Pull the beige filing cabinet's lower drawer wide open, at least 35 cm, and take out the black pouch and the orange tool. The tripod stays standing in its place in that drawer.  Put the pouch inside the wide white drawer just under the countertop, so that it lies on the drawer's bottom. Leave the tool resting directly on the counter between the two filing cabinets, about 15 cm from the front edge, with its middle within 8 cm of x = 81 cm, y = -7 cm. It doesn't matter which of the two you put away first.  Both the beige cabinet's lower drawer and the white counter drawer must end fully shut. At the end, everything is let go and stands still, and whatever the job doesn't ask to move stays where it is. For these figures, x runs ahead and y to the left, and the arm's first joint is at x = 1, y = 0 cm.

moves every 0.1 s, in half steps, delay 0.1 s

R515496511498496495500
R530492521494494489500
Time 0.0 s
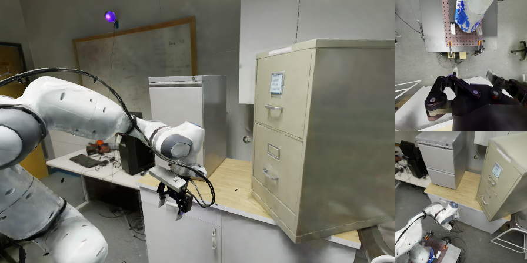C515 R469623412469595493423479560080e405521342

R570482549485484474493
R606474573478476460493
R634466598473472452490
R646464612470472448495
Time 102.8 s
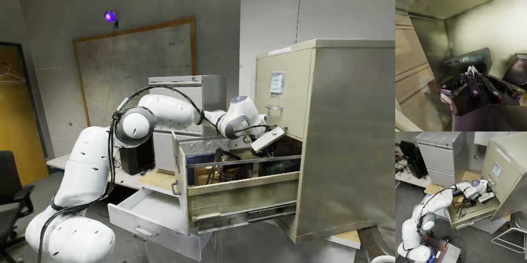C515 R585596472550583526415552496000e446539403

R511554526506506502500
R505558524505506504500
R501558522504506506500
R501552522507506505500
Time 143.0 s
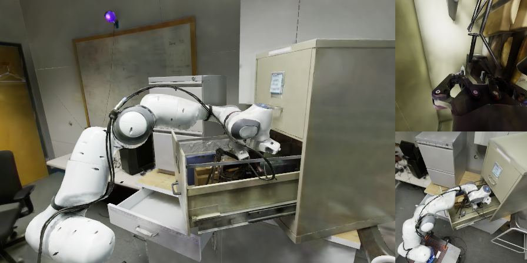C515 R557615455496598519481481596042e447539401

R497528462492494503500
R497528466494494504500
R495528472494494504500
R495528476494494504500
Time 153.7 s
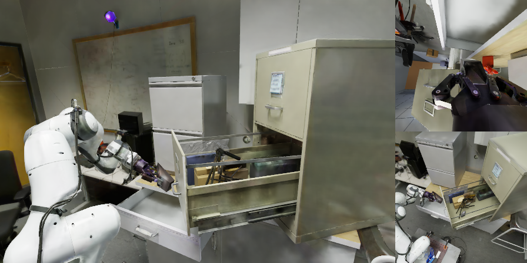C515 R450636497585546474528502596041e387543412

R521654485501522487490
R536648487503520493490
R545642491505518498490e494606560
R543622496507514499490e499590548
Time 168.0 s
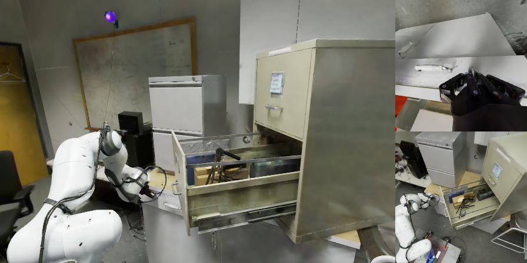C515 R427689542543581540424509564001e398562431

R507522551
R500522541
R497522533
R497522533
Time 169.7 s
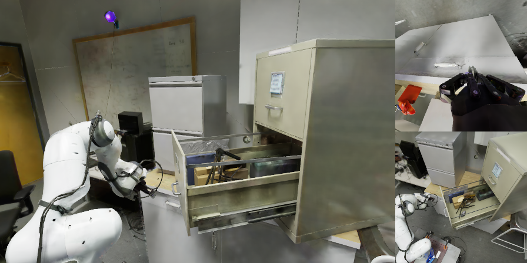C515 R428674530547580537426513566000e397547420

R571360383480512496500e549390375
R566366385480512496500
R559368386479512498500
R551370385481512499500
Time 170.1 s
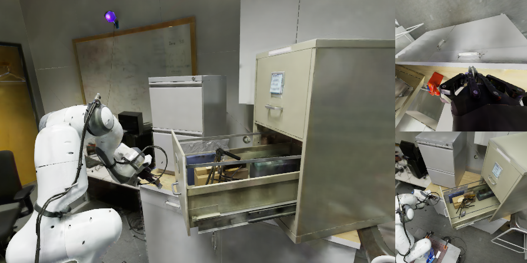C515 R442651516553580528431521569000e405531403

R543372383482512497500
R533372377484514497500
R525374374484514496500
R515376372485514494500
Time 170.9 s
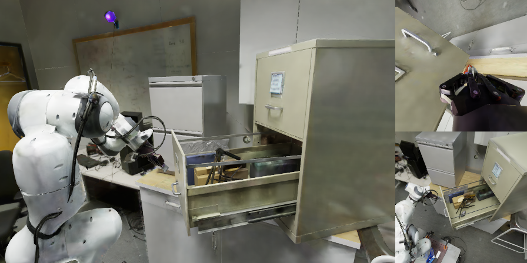C515 R457610485563577508446536576000e421519366

R515420417492508492500e543510425
R522458453495504496500e531508459
R521486481
R512508498
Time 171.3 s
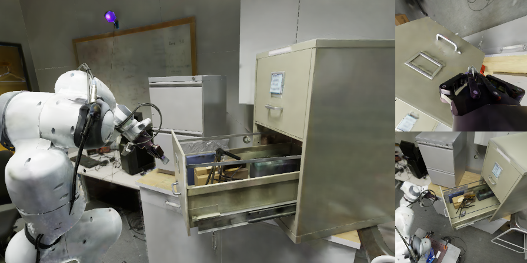C515 R462594470567574502453540579000e427520351

R501516507494498500500
R493516510494498500500
R488514512496496500500
R488514512496496500500
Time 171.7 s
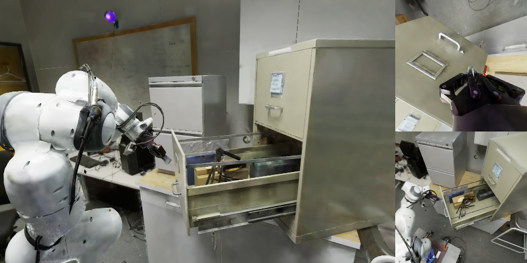C515 R464593468567574502453540579000e429521349

R488514512
R491512511
R495508511
R499504508
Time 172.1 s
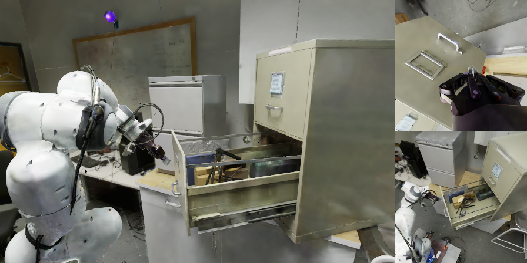C515 R463595469567575502452541577000e429521350

R501500507
R502496505
R502494505
R500496504
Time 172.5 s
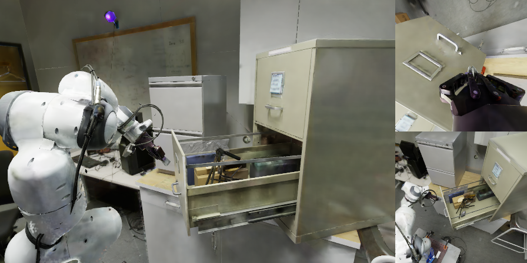C515 R463596469567574501452542577000e429520352

R501498503
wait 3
R514500502
R530500506
R554500512
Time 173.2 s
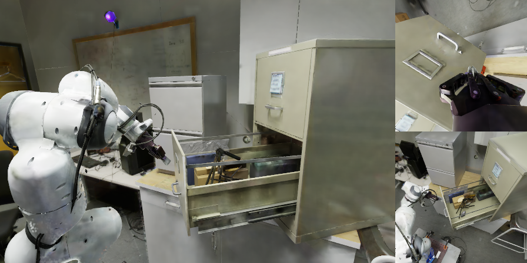C515 R463595470567574501452542577000e429520352

R571500517
R601500523
R625500529
R659498535
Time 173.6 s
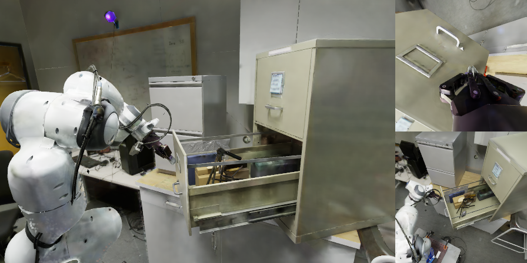C515 R471595472565576502451541577000e429520353

R686496538
R701494538499504493500
R500500500500500500500
R500500500
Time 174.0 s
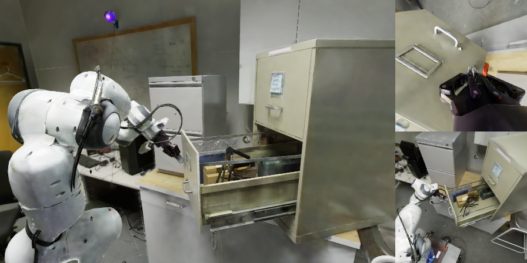C515 R480596475564577503449539577000e430520355

R479498493
R484498491
R485498489
R489500489
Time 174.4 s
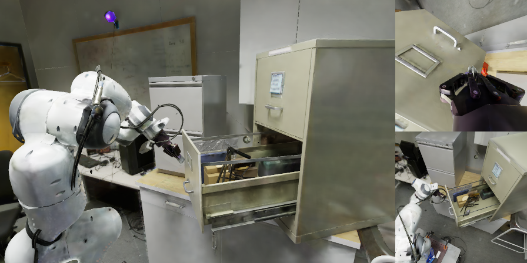C515 R479596475563577503449539576000e430520356

R489500489
R491500490
R491500490
R491500490
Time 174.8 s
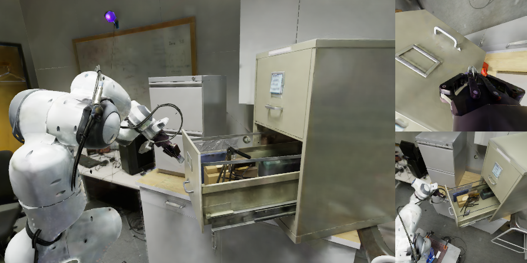C515 R479596475564577503449540576000e430520356

R492502492
R496502494
R498502495
R500502496
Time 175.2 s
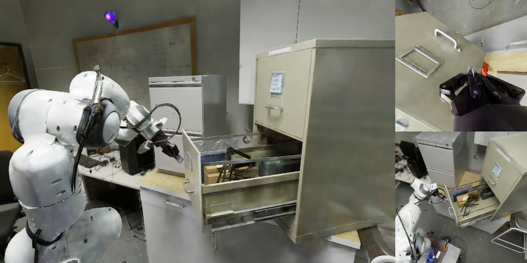C515 R478596475564577502450540577000e429520356

R502500496
hold
hold
hold
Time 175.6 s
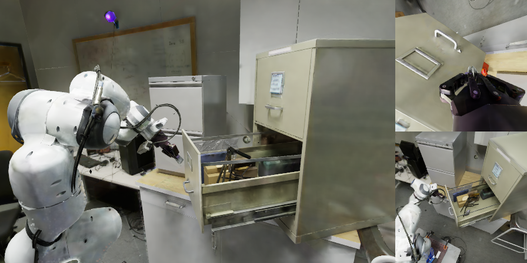C515 R478596474564577502450540577000e430520355

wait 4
R494486500
R487470499
R476428496
R467390495
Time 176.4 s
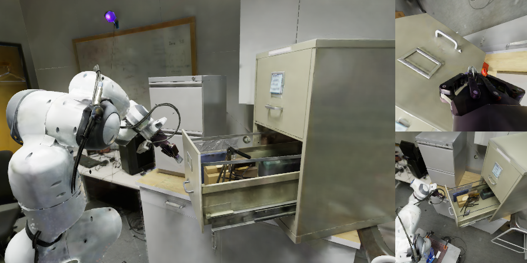C515 R477594474564577502450540577000e430520354

R471354496
R479338498
R487334501497496507500
R492334503497496507500
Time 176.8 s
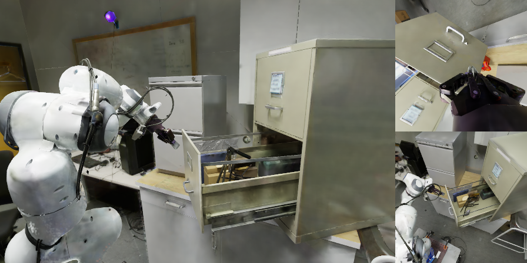C515 R474573473567574503452540578000e430521351

R522362514494496508500
R551388524494498508500
R572438530492498508500
R581474534491500505500
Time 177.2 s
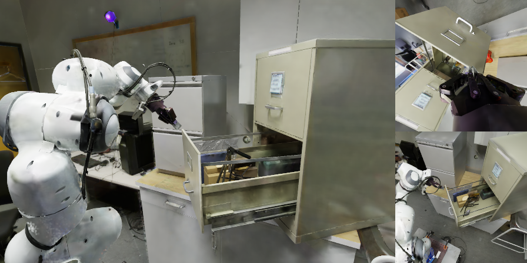C515 R479552472566575505451538578000e430521351

R563498535492500503500
R545504538494498504500
R523504534496496505500
R509500530496496505500
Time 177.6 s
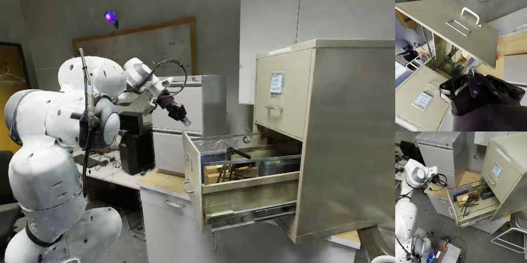C515 R489551473566576502452539578000e430520354

R502498527498496504500
R501498524498496504500
R499498523498496504500
R500500522498496504500
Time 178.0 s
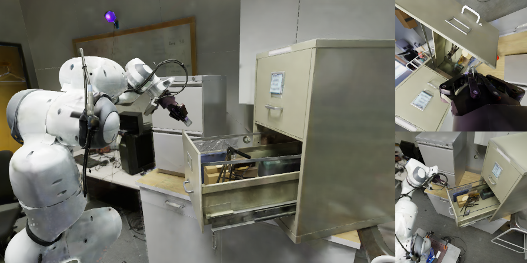C515 R490551474566575502452540578000e429520356

R500500520
R501500513
R501500507
hold
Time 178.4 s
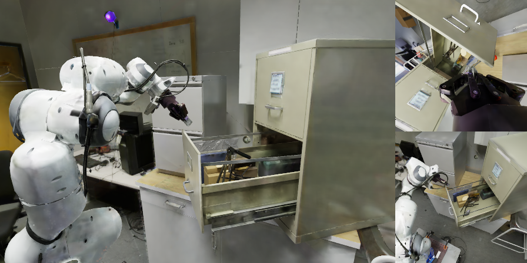C515 R490551477565576503450540577000e428520358

hold
hold
hold
hold
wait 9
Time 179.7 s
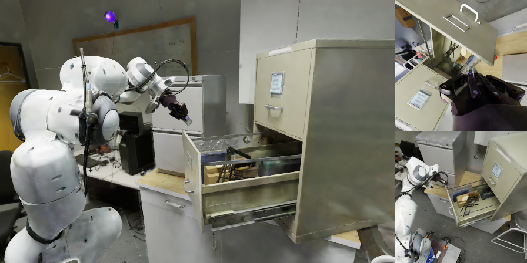C515 R490550477564576503450540577000e428520359

R498504499
hold
hold
hold
hold
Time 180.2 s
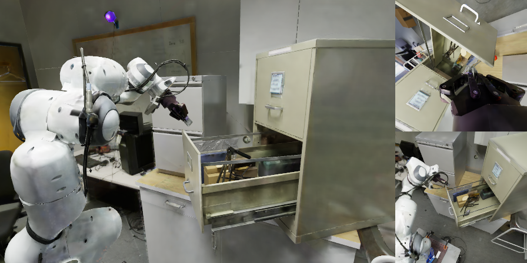C515 R490551477564577503450540577000e428520358

hold
R480498496
R460496492
R433504483
R418512474
R407520467
R434516472501506498500
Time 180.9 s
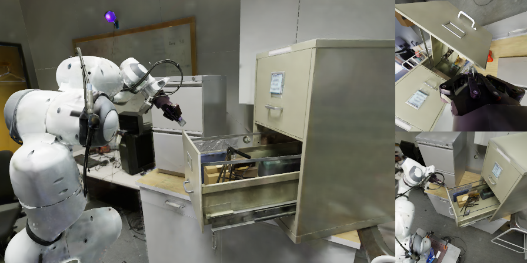C515 R481551476564577504448540575000e428520356

R462540477502508496500
R485562483500508494500
R497578486500510494500
R501564492501508492500
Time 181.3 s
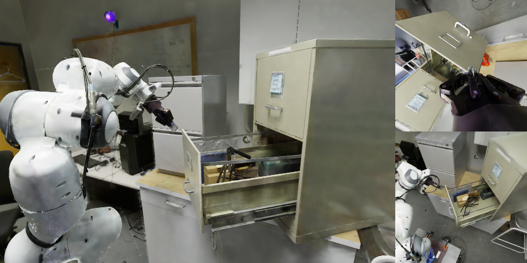C515 R474556473563577503448540575000e429520353

R508554497504506491500
R513544499506504492500
R517538501505504493500
R520532500505504493500
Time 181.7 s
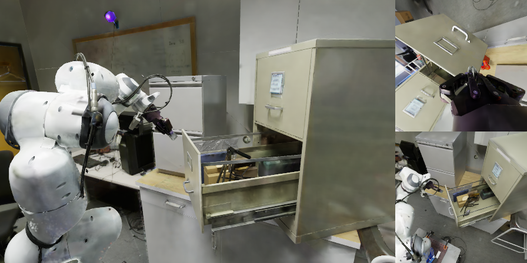C515 R472567473565576501450542576000e429520353

R523524501505504493500
R524518504505504493500
R524514504504504495500
R524512504504506495500
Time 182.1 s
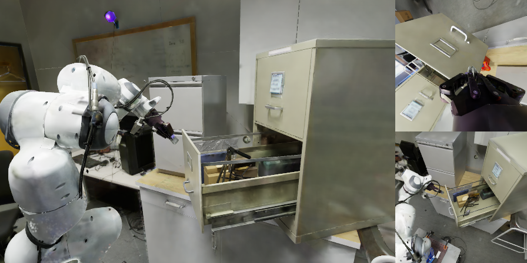C515 R474571473566575501450543576000e429520352

R526510505504506495500
R530510506504504495500
R526506506505504493500
R522502505505504493500
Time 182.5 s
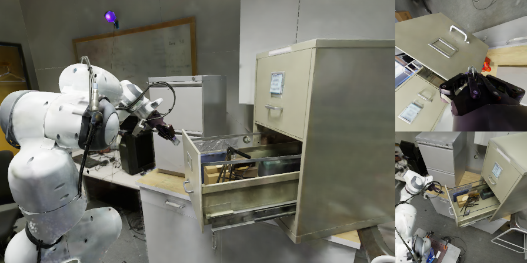C515 R475573473565576501450542576000e430520352

R517500505503504493500
R515498506502504494500
R515498506504504495500
R515498506504504495500
R513498505502504494500
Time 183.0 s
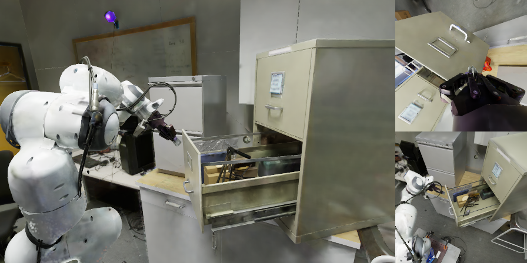C515 R477573473566575501451542577000e430521352

R507500503
R504500502
R501502503
hold
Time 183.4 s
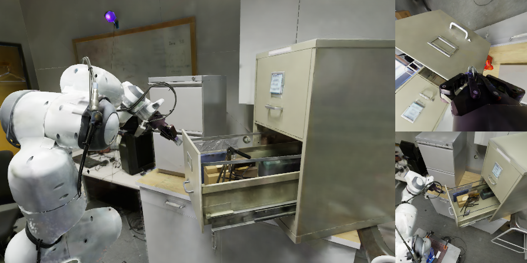C515 R478573473567574501453542578000e430520353

hold
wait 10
R506498500
R512498503
R522498505
